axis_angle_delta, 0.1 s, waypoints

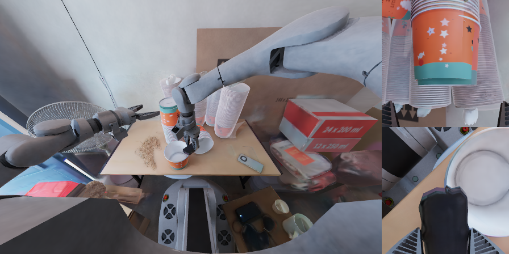R 288 28 196, 2 -8 -100, 68 73 -5, 55. L 383 258 392, 84 -48 -26, 50 87 1, 119. Base. Camera -110 22 708, 74 2 -67, 1 -100 -1

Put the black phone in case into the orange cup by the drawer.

right position: 0.8 4.5 -0.1; rotation: -0.04 0.83 -0.56 1.9; gripper: 4.5
left position: 0.0 0.0 0.0; rotation: 0.36 -0.78 -0.52 0.6; gripper: 12.0
base: 0.0 0.0 0.0
